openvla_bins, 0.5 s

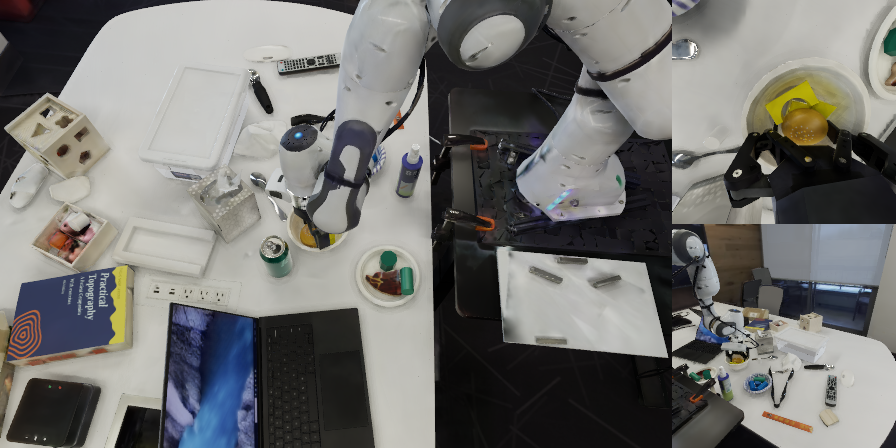R -53 25 1079, 4 53 85, 43 76 -49, 79. Camera 994, 0 -45 -89

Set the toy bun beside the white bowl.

128 129 130 129 127 129 111
